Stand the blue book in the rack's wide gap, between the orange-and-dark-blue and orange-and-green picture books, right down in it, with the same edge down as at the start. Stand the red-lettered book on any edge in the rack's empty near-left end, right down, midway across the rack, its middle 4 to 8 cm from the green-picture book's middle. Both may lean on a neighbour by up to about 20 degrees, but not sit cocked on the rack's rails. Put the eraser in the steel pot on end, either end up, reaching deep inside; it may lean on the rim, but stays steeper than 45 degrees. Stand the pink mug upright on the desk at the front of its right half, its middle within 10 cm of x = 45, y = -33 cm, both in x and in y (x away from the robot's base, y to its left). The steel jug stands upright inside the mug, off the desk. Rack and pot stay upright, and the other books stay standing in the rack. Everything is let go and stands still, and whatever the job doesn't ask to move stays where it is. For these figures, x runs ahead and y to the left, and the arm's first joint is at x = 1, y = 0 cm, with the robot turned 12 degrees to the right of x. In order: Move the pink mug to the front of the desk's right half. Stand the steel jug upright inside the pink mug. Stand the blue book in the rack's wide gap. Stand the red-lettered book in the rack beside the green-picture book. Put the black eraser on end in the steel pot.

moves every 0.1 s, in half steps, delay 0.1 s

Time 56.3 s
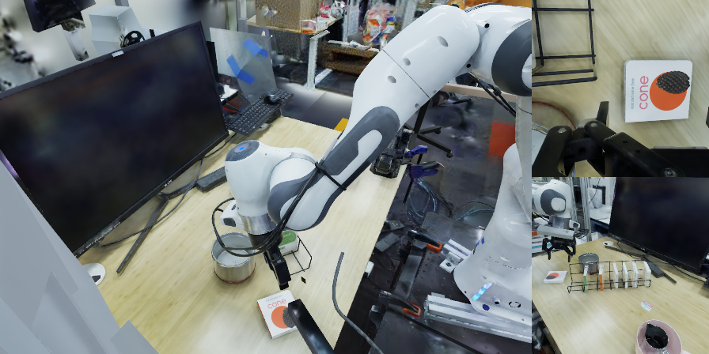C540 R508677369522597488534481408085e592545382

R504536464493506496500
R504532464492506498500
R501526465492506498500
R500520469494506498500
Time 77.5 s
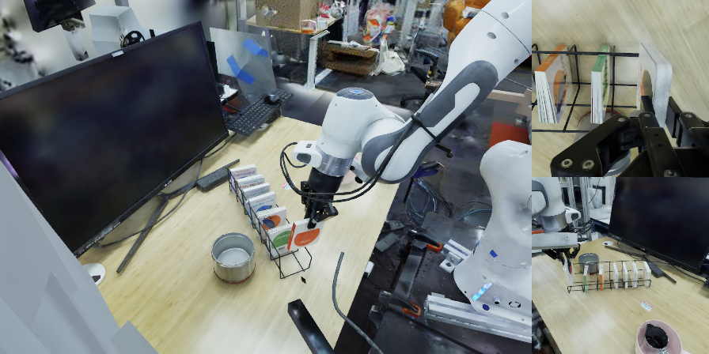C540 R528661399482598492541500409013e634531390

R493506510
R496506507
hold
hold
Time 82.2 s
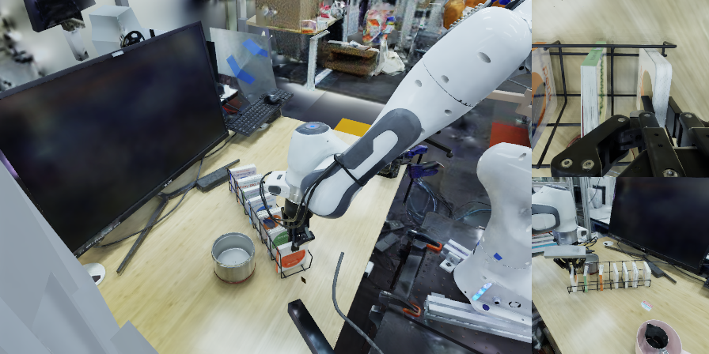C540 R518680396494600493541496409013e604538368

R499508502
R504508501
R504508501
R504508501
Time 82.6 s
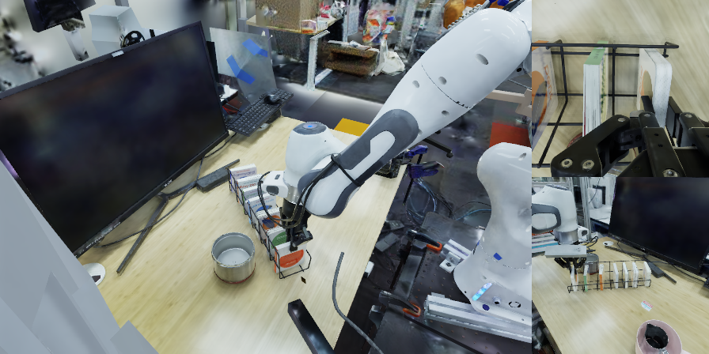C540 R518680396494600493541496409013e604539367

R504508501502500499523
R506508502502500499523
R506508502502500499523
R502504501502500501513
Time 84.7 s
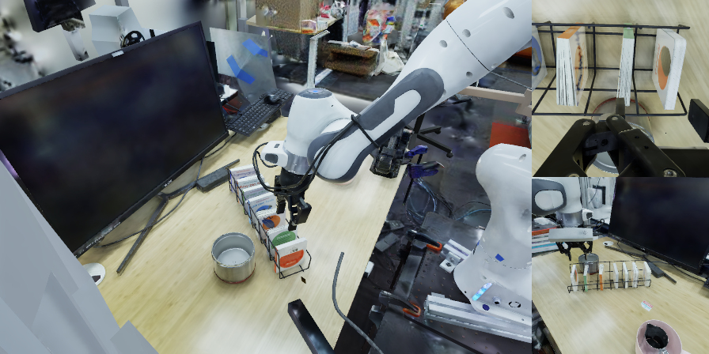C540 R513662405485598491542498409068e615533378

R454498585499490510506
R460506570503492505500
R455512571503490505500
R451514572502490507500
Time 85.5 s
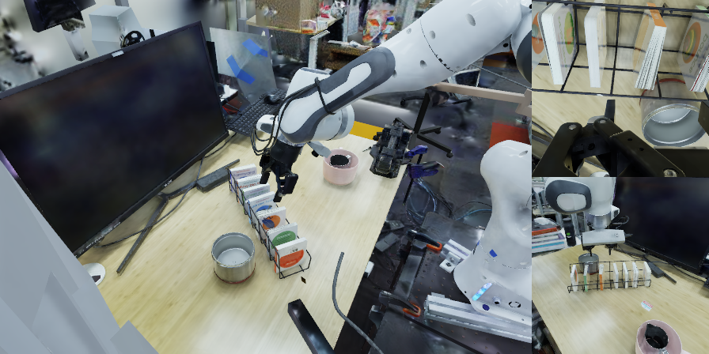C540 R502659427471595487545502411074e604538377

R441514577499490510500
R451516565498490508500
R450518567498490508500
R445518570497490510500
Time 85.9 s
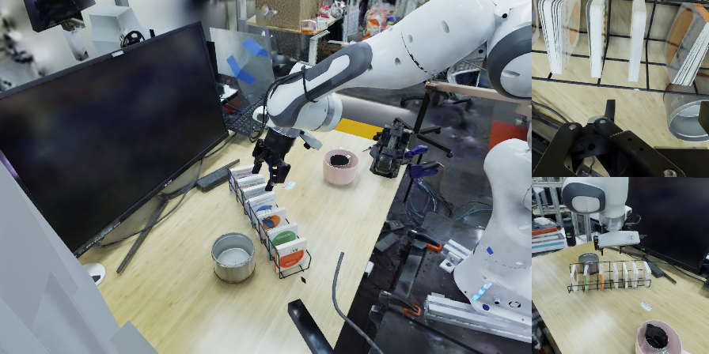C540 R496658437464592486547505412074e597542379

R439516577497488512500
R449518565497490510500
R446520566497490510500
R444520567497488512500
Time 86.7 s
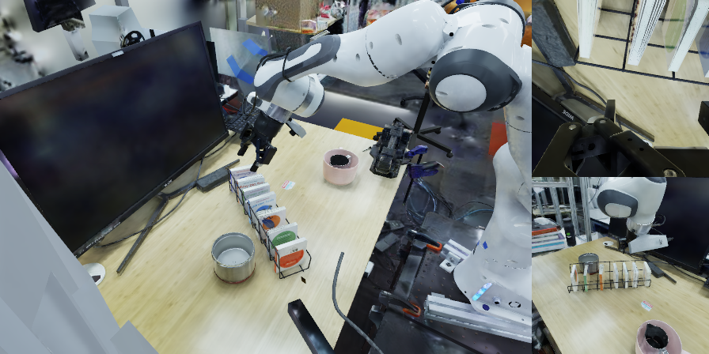C540 R485657457452586482550510414074e587551389

R436524574494488513500e451572572
R446524562495488511500
R446534566495490509500
R443544565495488511500
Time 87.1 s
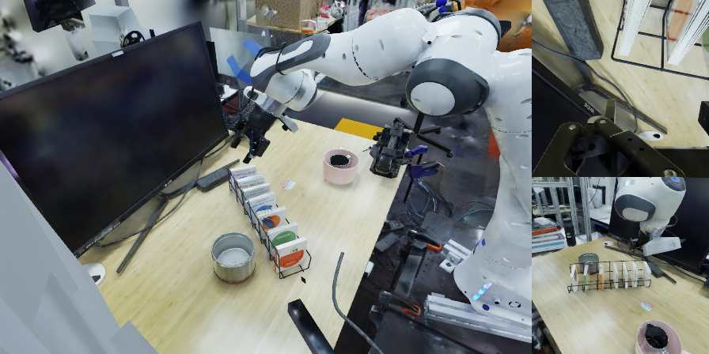C540 R479657468447582480551512415074e582557396

R437552570497488512500
R447552556495490509500
R450566555496490507500
R450574553496490507500
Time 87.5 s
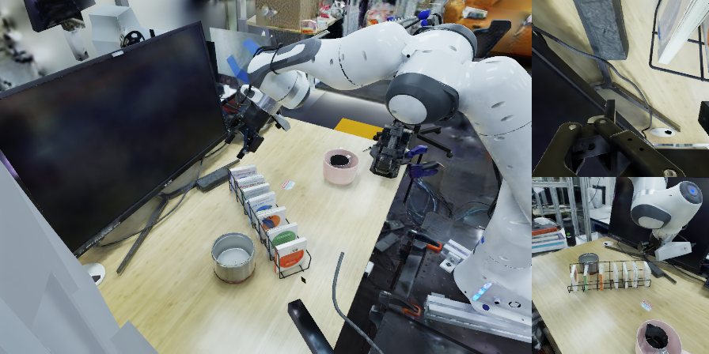C540 R472661479442578478552514416074e578567405

R448582554496490507500
R457576544496490505500
R461574537496490505500
R463568529497490503500
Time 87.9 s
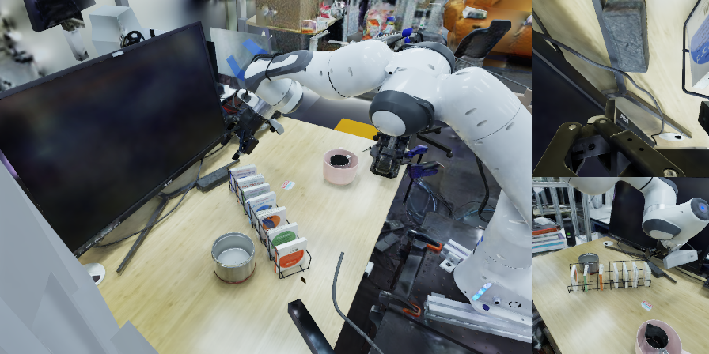C540 R468669487440576476552515416074e575578412

R466560524497492503500
R470556519497492503500
R473550513495492503500
R479546509495492503500
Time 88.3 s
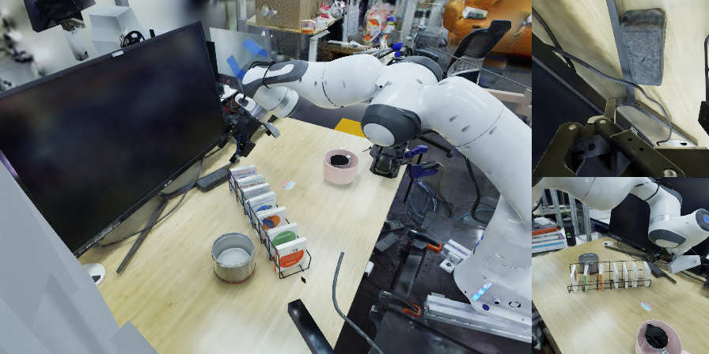C540 R465674491439575476553517417074e574586417

R482542505495494503500
R482540503496494501500
R484538500494494500500
R485538500494494500500
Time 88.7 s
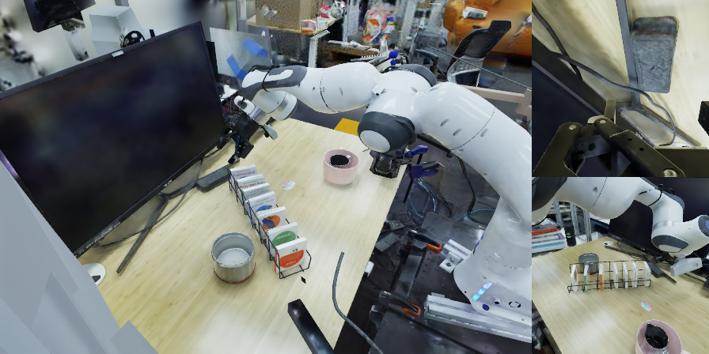C540 R463676493438575476554518418074e574591420

R488536497494496500500
R491532495494496500500
R493528490492498498500
R493524488492498498500
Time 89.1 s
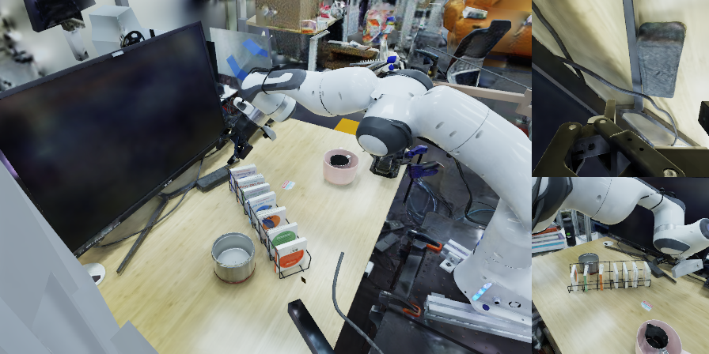C540 R462678495438574476554519418074e574594421

R494522486492498498500
R495524486492496498500
R496522491494498498500
R499516496
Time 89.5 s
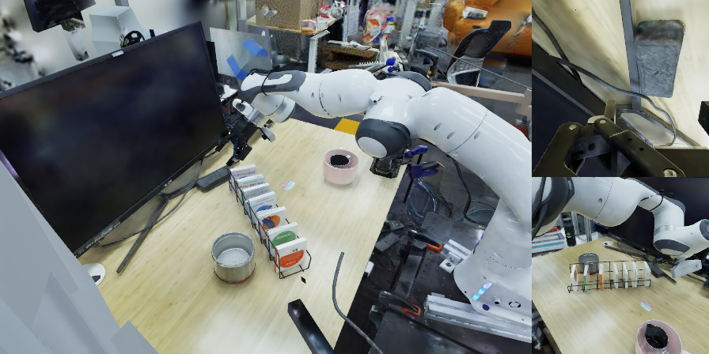C540 R462680493438574473555516418074e574596422

R499508498
hold
R498496499
R500494500
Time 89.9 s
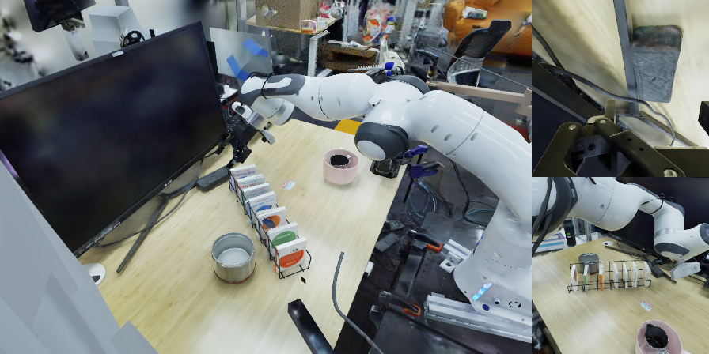C540 R461681493439574472555516418074e574598422

hold
hold
hold
hold
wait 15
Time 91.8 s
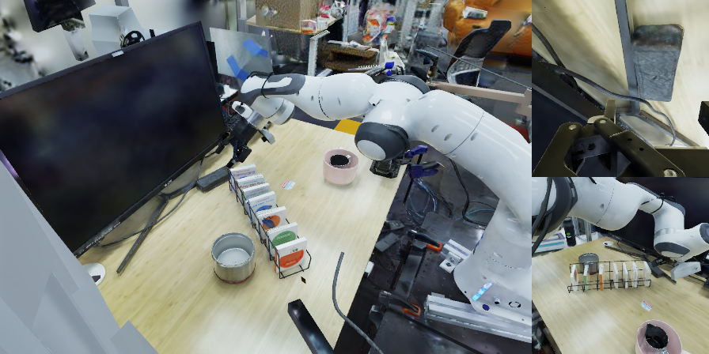C540 R461681493438574473555515418074e574598423

hold
hold
hold
hold
hold
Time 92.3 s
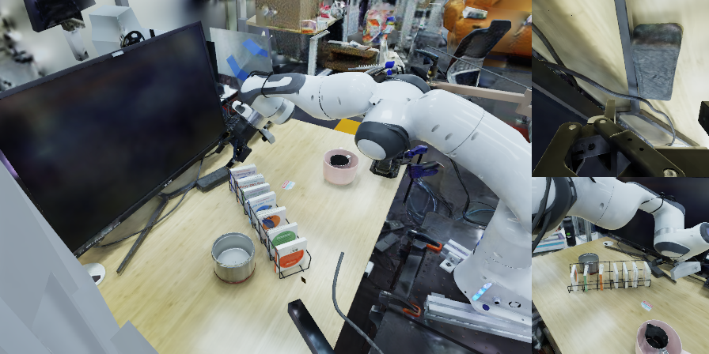C540 R461681493438574472555515418074e574598422

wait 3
R494528498
R490548497502498501500
R486564498
R484558500
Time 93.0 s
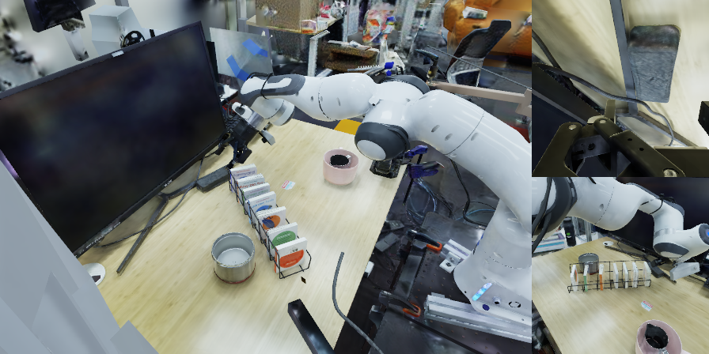C540 R462684492439574471556514418074e574599422

R480556505
R476548512505500505500
R475542514505502505500
R477538516504502507500
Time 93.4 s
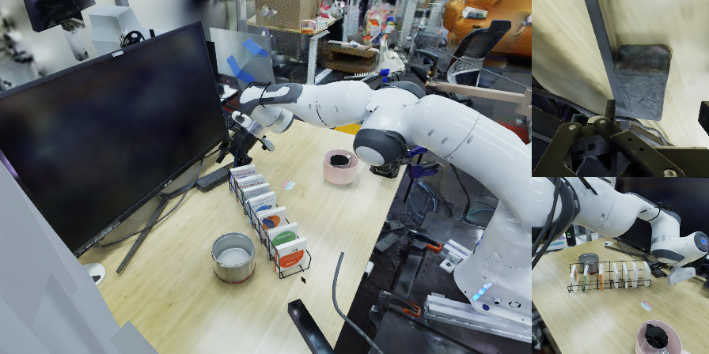C540 R462691490441575471557514419074e573603422

R477534516504502507500
R477526516504502507500
R479524517502502507500
R479524517502502509500
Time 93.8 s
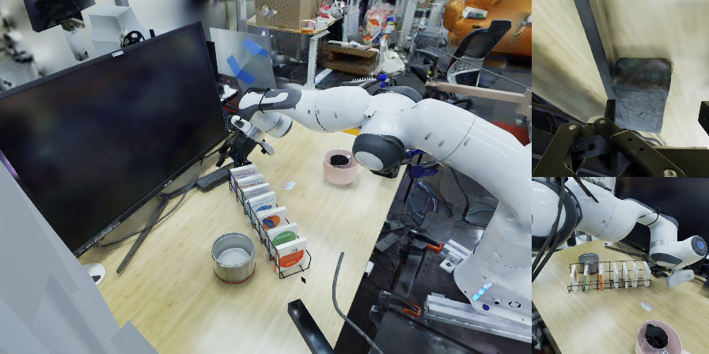C540 R462694490441576471557514419074e573605423

R479526517502504509500
R481524516502504509500
R481518516502504507500
R482516514502502507500
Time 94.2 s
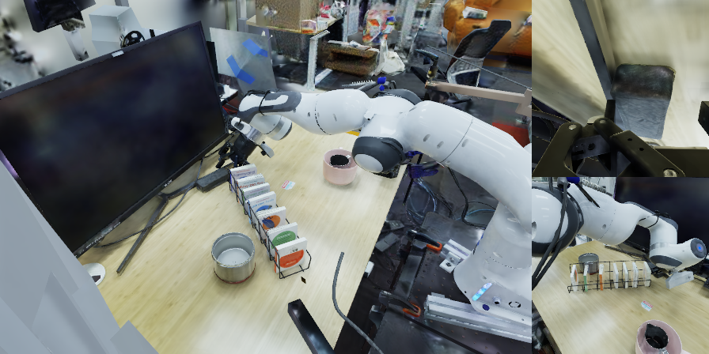C540 R461696491441575472557515419074e574607423

R482516514502502507500
R482516514500502506500
R484514514500502506500
R485514510
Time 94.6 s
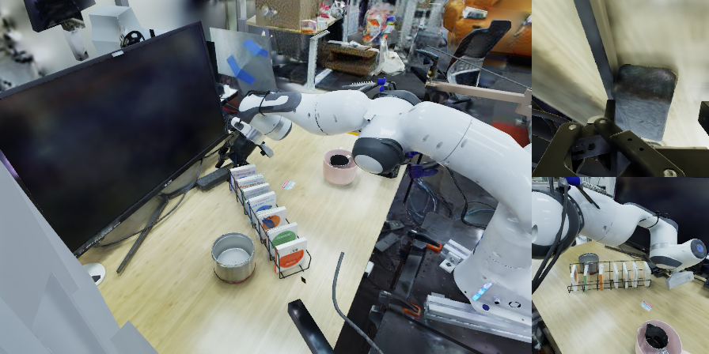C540 R461696491440575472557515419074e574608424

R490514507
R491512504
R493512502
R489502503
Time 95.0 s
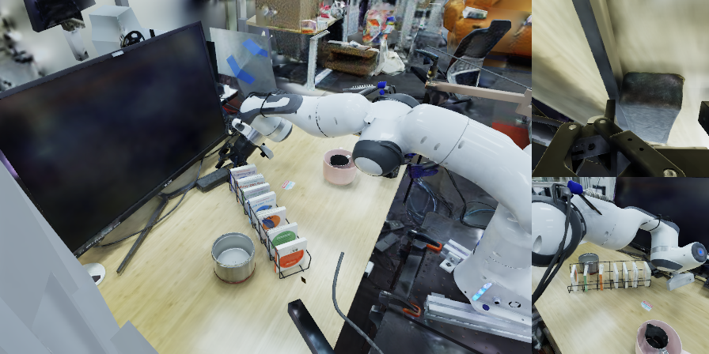C540 R461698492439574472556516419074e575611425

R487496503
R489496501
R494494500
R496494501
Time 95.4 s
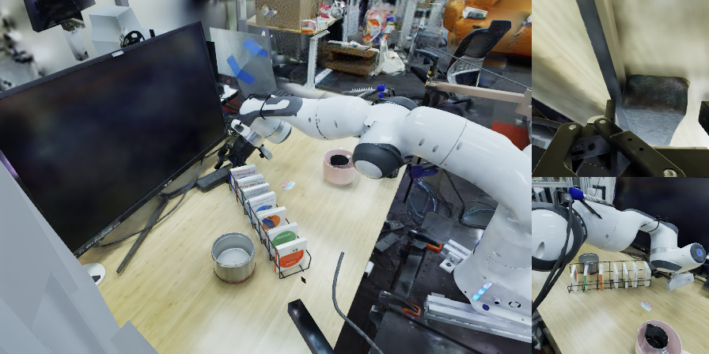C540 R459698492438574472557517419074e575613425

R499494502
R501494502
R502496501
hold
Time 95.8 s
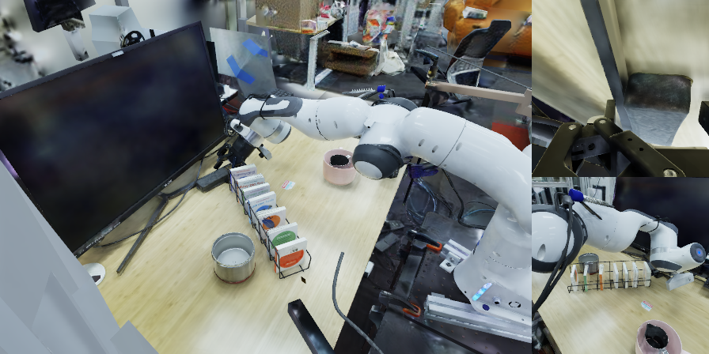C540 R459698492438573472556517419074e575613425

hold
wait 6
R501498498501500498460
R501498498501500498460
R501498498501500498460
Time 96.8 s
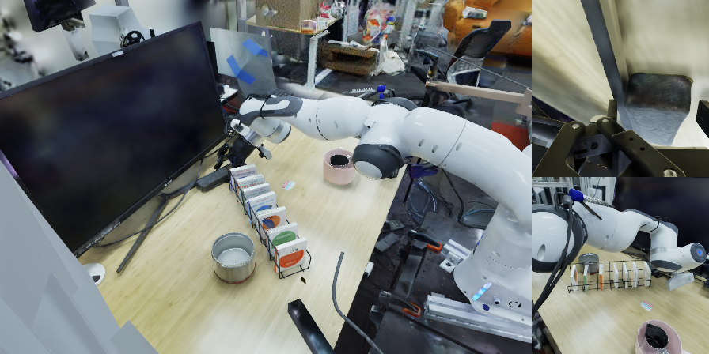C540 R459697493438573473556517419061e575613425

R503502497501500498460
R505506497501500498460
R505506497501500498460
R505506497501500498460
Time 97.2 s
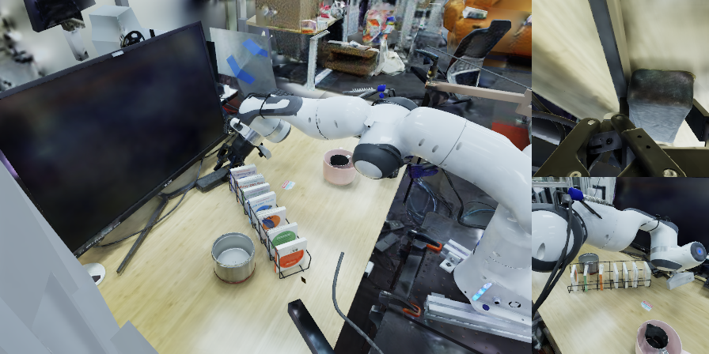C540 R458697493438573473556517419052e575613425

R505506497
R507506498
R504506499
R504506499
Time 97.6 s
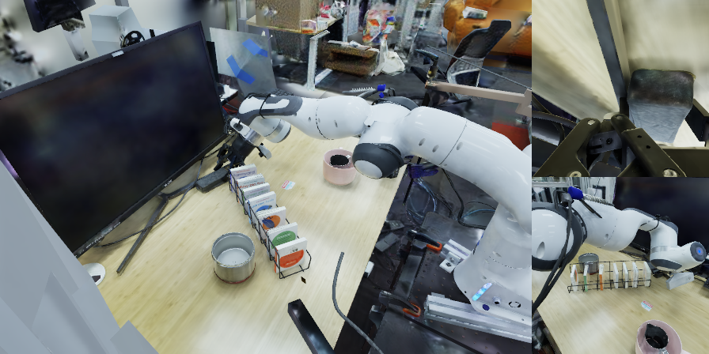C540 R459697492438573473556517419052e575613425

R504506501
R504506501
R503490503
R501476502
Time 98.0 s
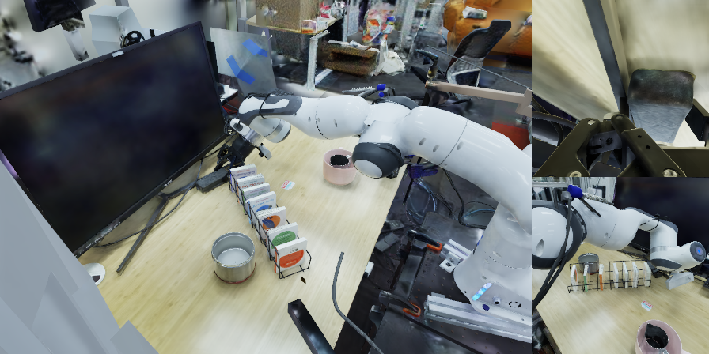C540 R459697492438574473556517419052e575612425

R498434506
R496394507
R494352507
R496328499
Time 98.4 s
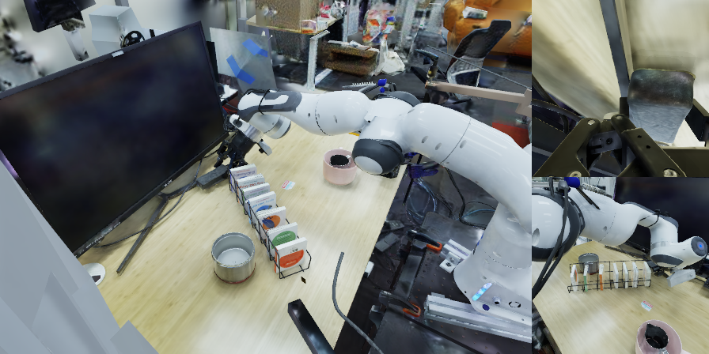C540 R459691493439575474556518419052e574607424

R501346490490510491490
R505376481484522481490
R508406471481530472490
R506426462478534469490
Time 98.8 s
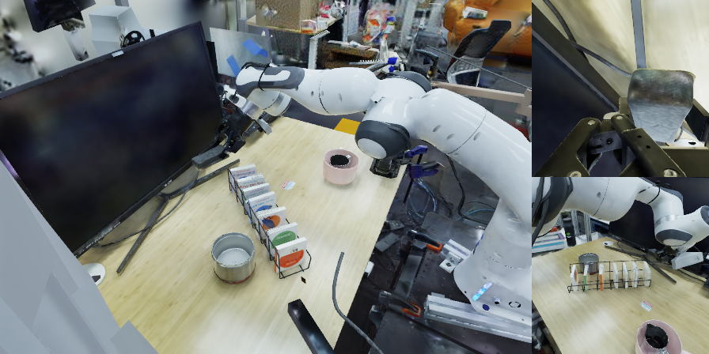C540 R459669493442578476550511414052e573594420

R508436457478536467490
R509438453478538467490
R511440447479538465490
R512440443478538467490
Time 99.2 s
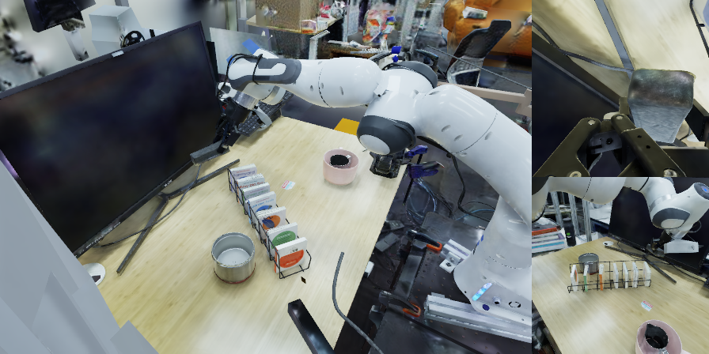C540 R460662487453586478533495406052e572587414

R512444435480538467490
R513448431480536467490
R515454425481536466490e502462469
R514456421479538465490e503468474
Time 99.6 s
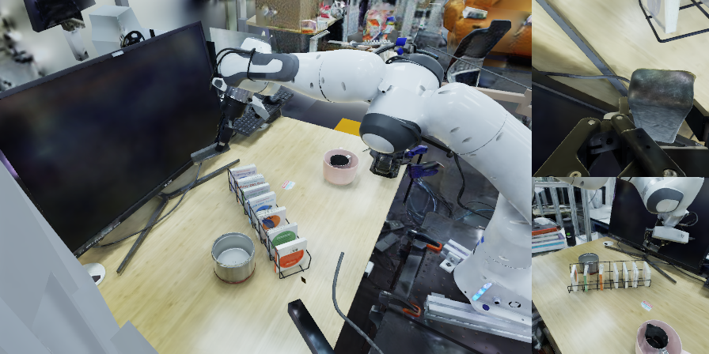C540 R463656478465591478513482402052e571582408

R513460416479538465490
R512460412478538467490
R512464410480538467490
R515468409480538467490
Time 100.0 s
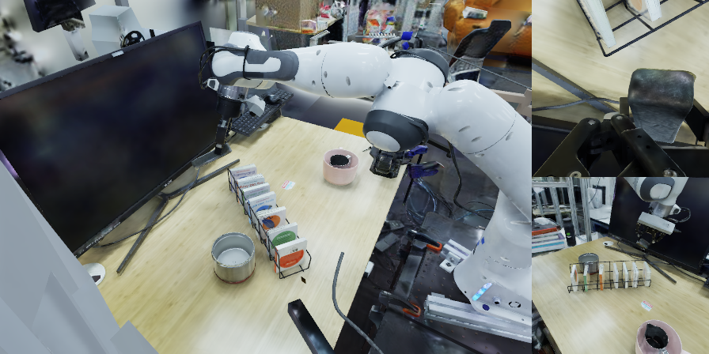C540 R466652465478594475489472405052e571578403

R515470407482538466490
R516472405482538466490
R516476405482538466490
R517478403482538466490
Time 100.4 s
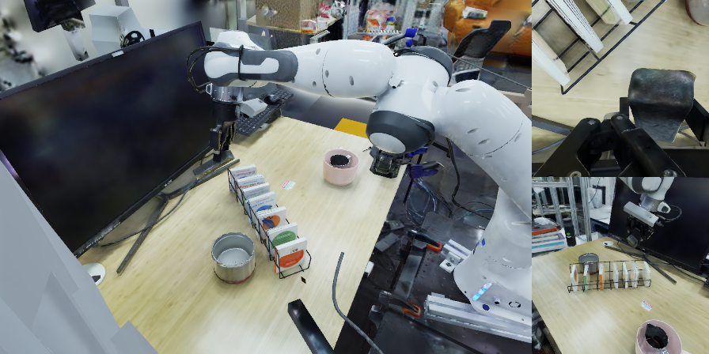C540 R468650451489594469466467412052e570576399

R517480403483538464490
R517482403483538464490
R516482405483536464490
R516484405483536464490
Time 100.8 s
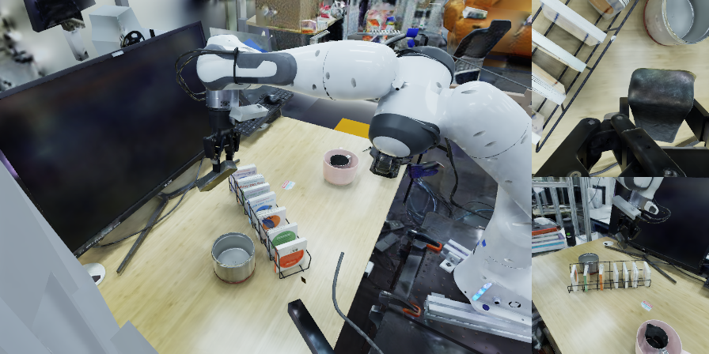C540 R472650437500592461444468424052e569575395

R515486407483538464490
R514488406482538466490
R510490405482538466490
R508488403480538467490e503492497
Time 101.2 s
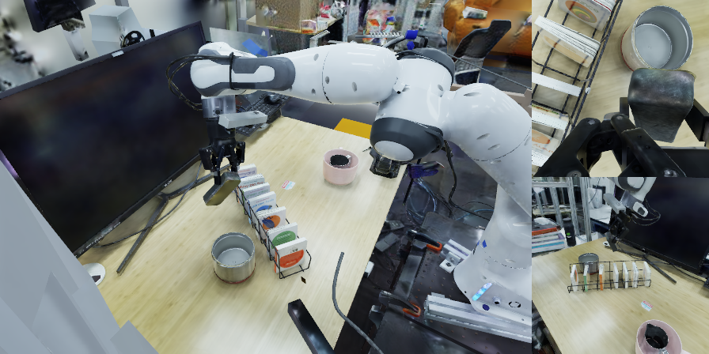C540 R475651426508589455428475436052e569575392

R504488402478540469490e502494499
R504488404476540468490
R506486412476540468490
R502486418477538471490
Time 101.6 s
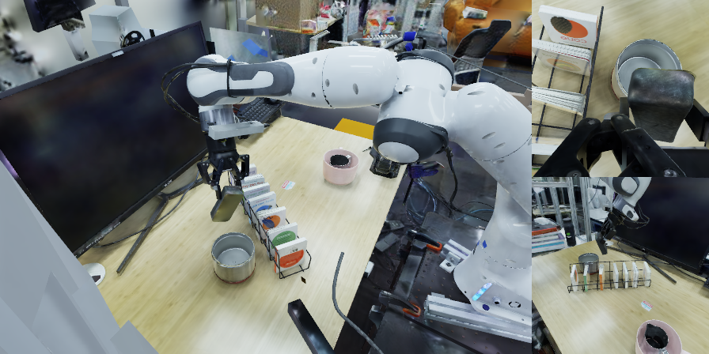C540 R479653412516582445412487455052e569574390

R495484434481530478490
R493482442483528481490
R492480446482526483490
R491480450481526484490
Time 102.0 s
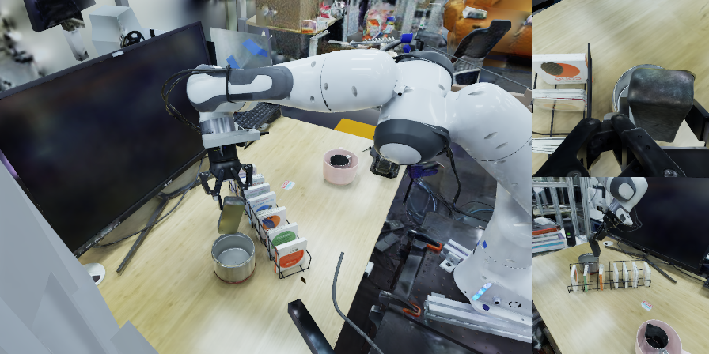C540 R480654405518577439406495467052e568574389

R489478458485522487490
R488478461486520490490
R487478463486518490490
R487476463484518489490
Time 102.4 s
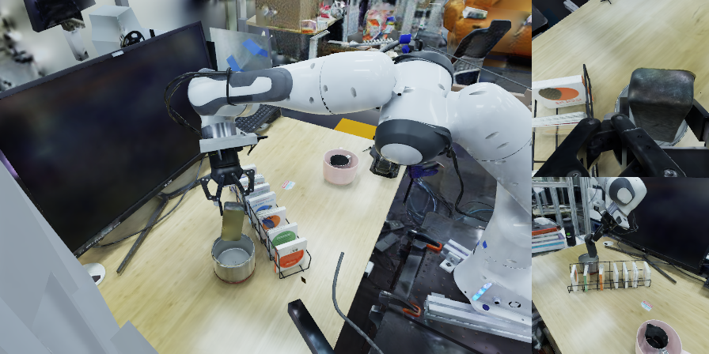C540 R481655401517573434403502477052e568574388

R487478463484518489490
R485478465484518489490
R483478470488514492490
R484476477488510497490
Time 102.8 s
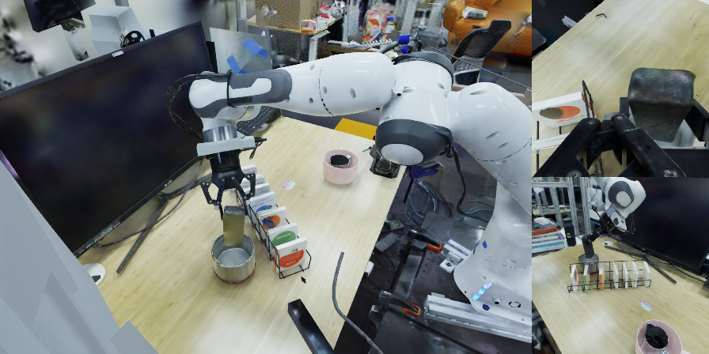C540 R482655398517570431402508483052e568574388

R482476483492508500490
R481474484491506502490
R481474484491504502490
R480474484491504504490
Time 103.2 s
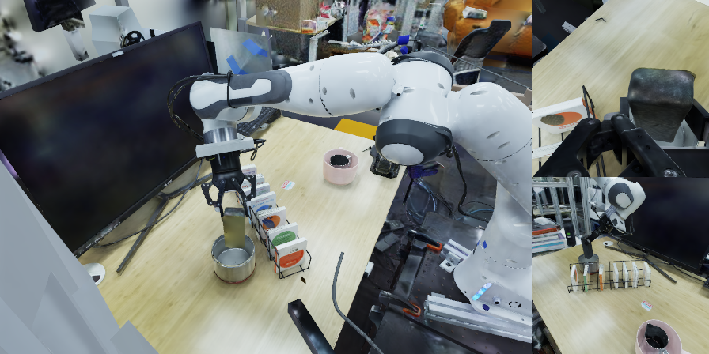C540 R482655396517569429402509485052e568574388

R482476489493504502490
R487484496
R493490502
R495496505
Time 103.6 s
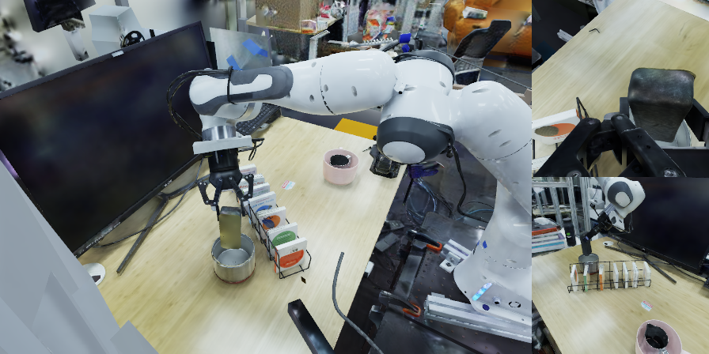C540 R480652394515567427401508487052e569573388

R496502505
R498504501
R498506501
R498508499
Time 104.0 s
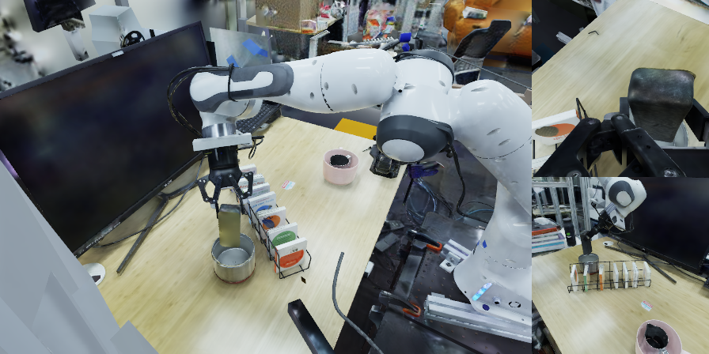C540 R480651395515566427401507487052e569573389

R499508502
R499508502
R499508502
R499506502
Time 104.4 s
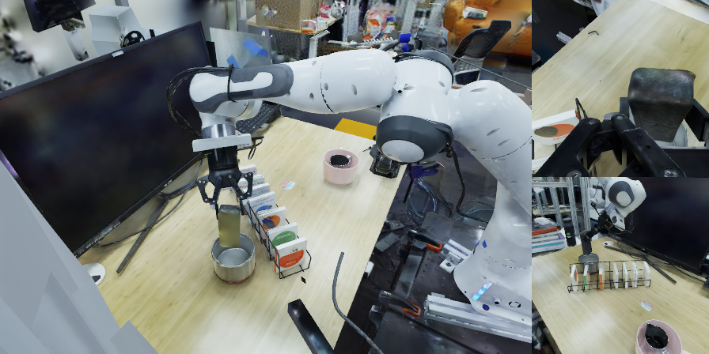C540 R480652395515566427401508487052e569574389

hold
hold
hold
hold
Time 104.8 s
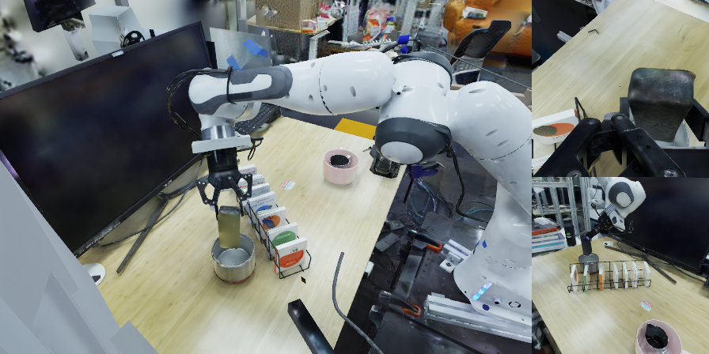C540 R479652395515567427401508487052e568574389

hold
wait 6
R500528500
R500554500498500499490
R500554500
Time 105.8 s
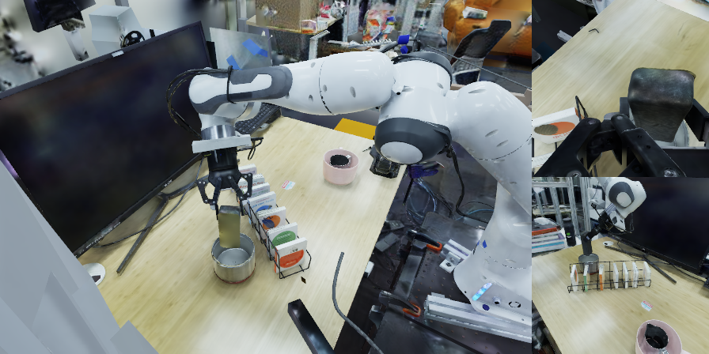C540 R480654395516567427401509487052e568575389

R498564501495500503490
R493562502496498505490
R491560504496498507490
R489544503498498508490
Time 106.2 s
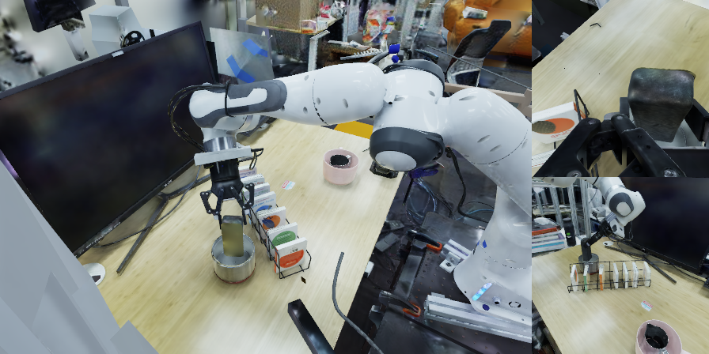C540 R481663395517565426402511487052e566579390

R487538503498500508490
R485530502498500508490
R485528500498500508490
R487528501498500508490
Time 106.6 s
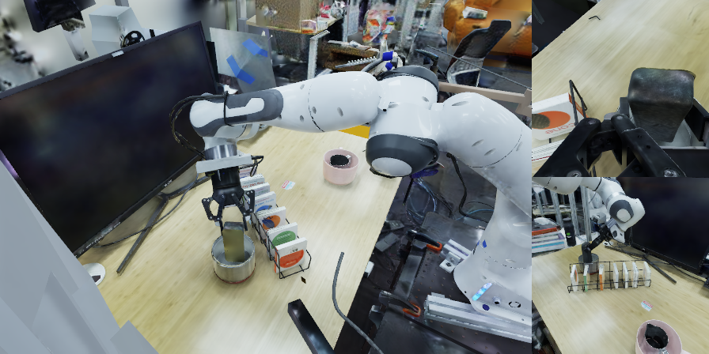C540 R481667395518565426402511487052e565582390

R487524501498500508490
R487522501498500508490
R487522501498500508490
R487520501498500508490
